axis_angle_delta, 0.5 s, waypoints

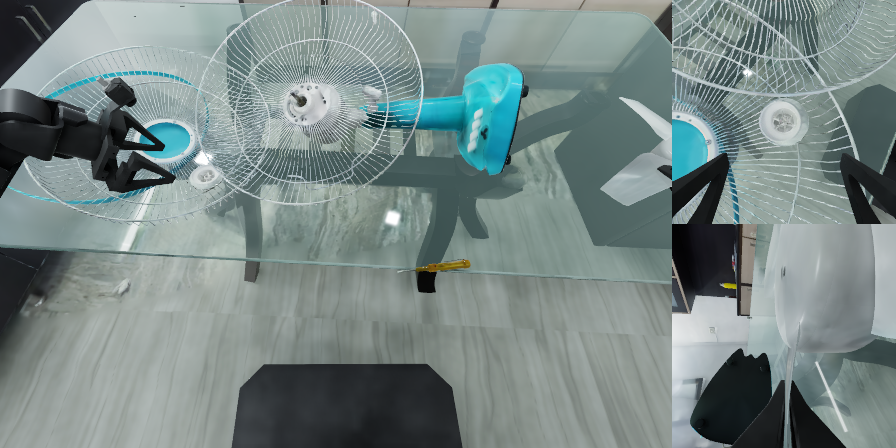R 566 -568 69, 88 34 -32, -25 -24 -94, 3. L 571 325 98, 27 -61 -75, -87 -48 8, 88. Base. Camera 218 23 488, 50 0 -86, 0 -100 -1

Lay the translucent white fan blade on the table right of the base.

right position: 0.0 -0.1 -1.3; rotation: 0.48 0.69 -0.54 0.5; gripper: 0.0
left position: 0.0 0.2 -0.2; rotation: 0.97 0.11 0.19 0.6; gripper: 8.9
base: 0.0 0.0 0.0
